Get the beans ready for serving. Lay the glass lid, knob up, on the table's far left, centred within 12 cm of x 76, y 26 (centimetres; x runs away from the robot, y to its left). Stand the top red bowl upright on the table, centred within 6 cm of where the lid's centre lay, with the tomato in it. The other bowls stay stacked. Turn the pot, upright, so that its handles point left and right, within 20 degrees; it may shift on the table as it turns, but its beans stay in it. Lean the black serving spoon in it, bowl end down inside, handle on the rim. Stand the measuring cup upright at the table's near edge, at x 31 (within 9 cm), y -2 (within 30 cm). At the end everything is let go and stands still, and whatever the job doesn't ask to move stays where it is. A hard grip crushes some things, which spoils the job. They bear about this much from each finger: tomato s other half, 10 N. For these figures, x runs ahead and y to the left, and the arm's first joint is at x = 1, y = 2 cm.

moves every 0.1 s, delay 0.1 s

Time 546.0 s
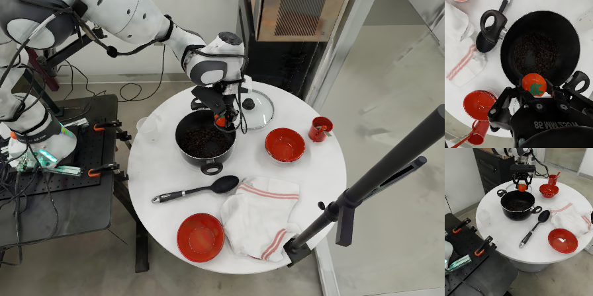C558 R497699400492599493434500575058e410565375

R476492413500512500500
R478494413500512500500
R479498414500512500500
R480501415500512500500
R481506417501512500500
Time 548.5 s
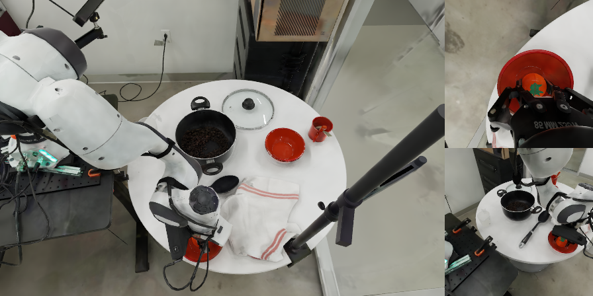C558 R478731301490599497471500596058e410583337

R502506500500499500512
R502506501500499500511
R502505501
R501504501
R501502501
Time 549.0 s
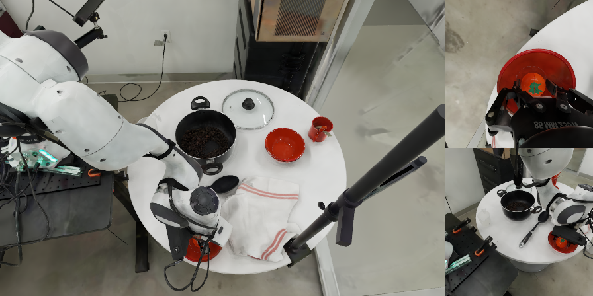C558 R478733301490599497471500596070e410584337

hold
hold
hold
hold
hold
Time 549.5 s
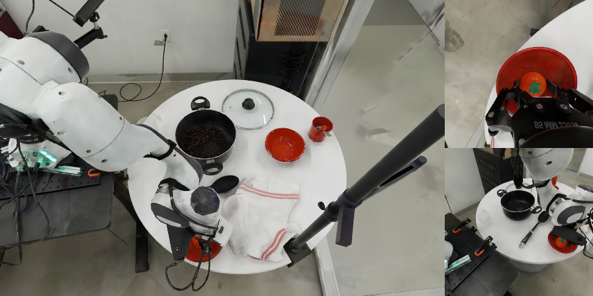C558 R479733302490599497470500595070e410585337

hold
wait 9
R500489501
R501479501
R502463501
R502449502
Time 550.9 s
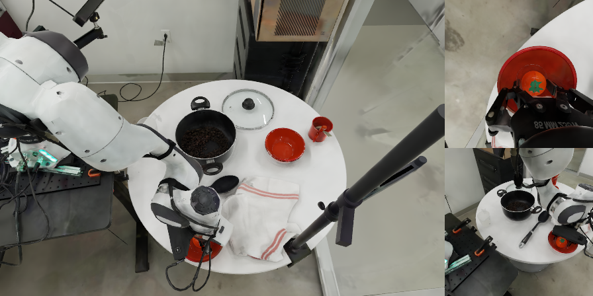C558 R480731301491600497470500595070e409584337

R496449506
R490455511501501501500
R474471526502502500485
R461484538502503499485
R446494554503504497486
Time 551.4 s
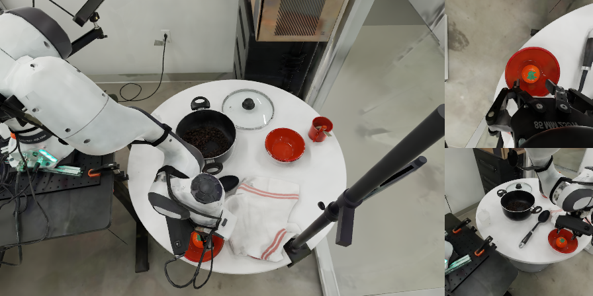C558 R481717303492600496471501596063e405574340

R436497564502505496500
R428496571502505495500
R425494573502505495500
R429491567501504496500
R434490560500504497500
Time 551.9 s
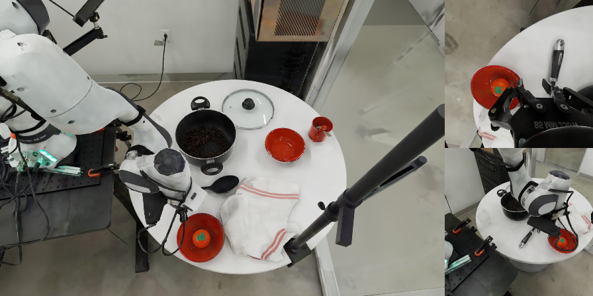C558 R461720326497600501475499597055e400563345

R449493543499503498500
R462497528498503498500
R477497511498502499500
R487496501
R494494495
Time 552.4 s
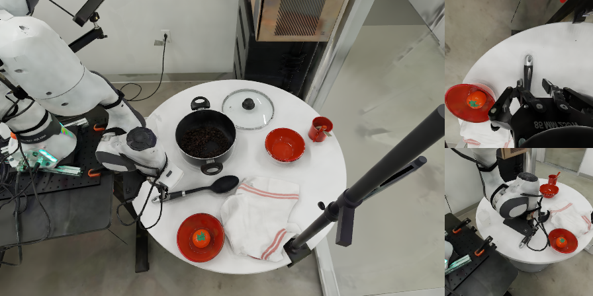C558 R446721342499600502478498597055e397558351

R496493493
R497493493
R497493493
R497494495
R497495498
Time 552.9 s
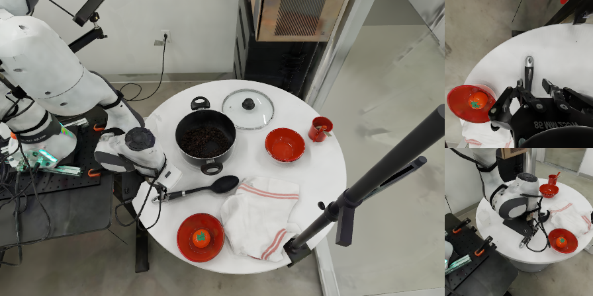C558 R446721341500600501478499598055e397557352

R497496501
R498498501
hold
hold
hold
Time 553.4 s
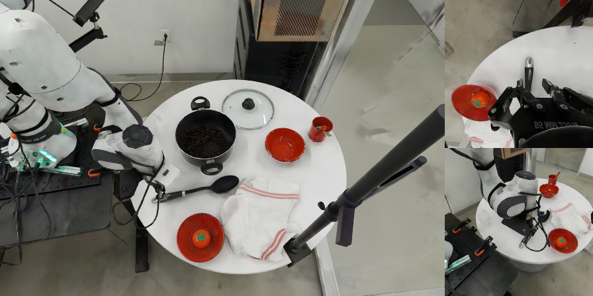C558 R445719341500600500478500598055e396556353

R501502500
R501502500
R501502500
R501502500
R501502500
hold
hold
hold
R501502500
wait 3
R501512500
R502522500
R502535500
R503545499
R504544499
R505540499
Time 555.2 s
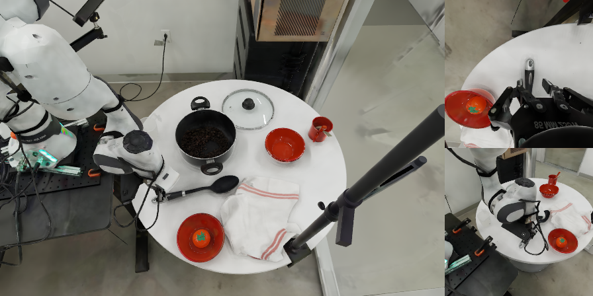C558 R444726341500600501479499598055e400561352

R506527498
R506515498
R505506497
R504502497
R503501498
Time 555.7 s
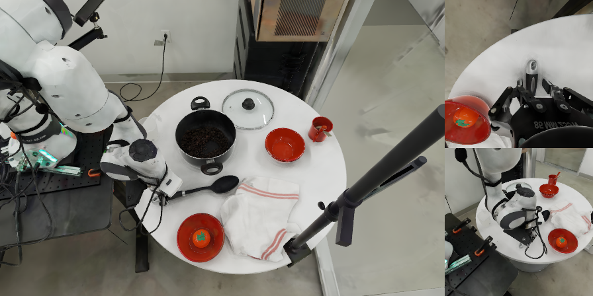C558 R445734341500600501479499598055e407568350

R503501498
R502501499499501500460
R501501500499500500460
R500501500500500500460
R500501500500500500463
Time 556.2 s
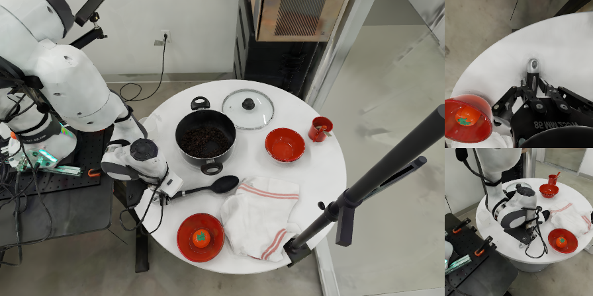C558 R445734341500600500479500598033e407568351

R500501500500500500471
R500501500500500500471
R500501500500500500471
hold
hold
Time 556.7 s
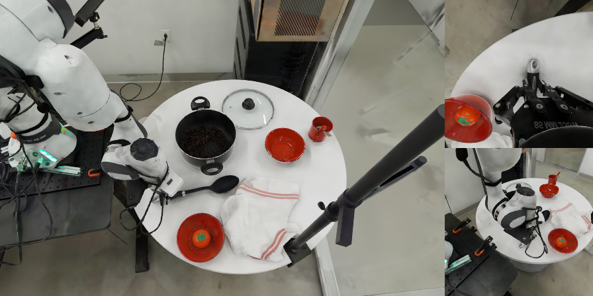C558 R446734341500600500479500598029e407568351

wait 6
R505496495
R510490490
R518477482
R523464475
R518441479
R510419485
R493405503500497501490
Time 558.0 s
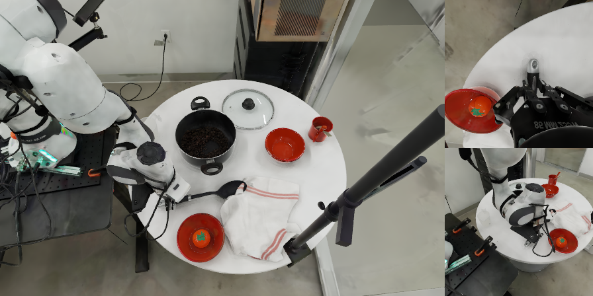C558 R453729334500600500482500598029e403565349

R479399519500496502490
R462407542499494507490
R451417559497493512490
R447432571496492517490
R449444579494493519490
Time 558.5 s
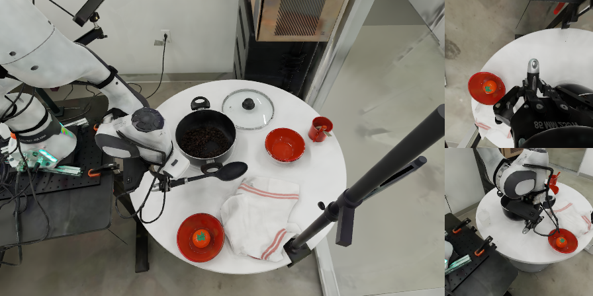C558 R450701341493600497476501597029e385547358

R458459583494493521490
R465470584493492522490
R480486575494493522490
R496497565495493521490
R511508549496495518490
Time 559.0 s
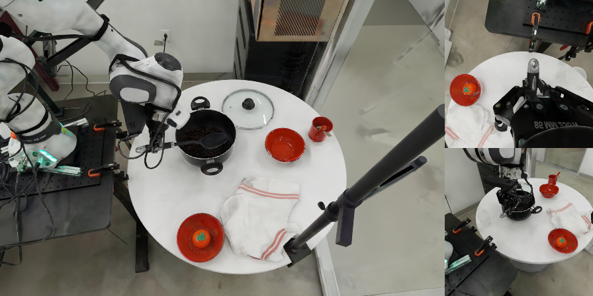C558 R438690370468594485465503594029e379542373

R521519537498496516490
R522526524499497513490
R520527517499498511490
R513524511500499508490
R507520508500499506490
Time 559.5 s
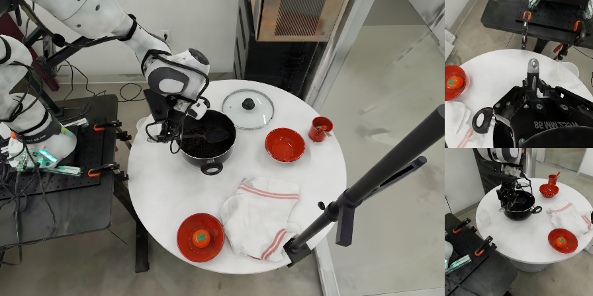C558 R444697382456587480460501592029e395551372

R502514505500499504490
R499509504499499503490
R498502504
R498498504
R498496504
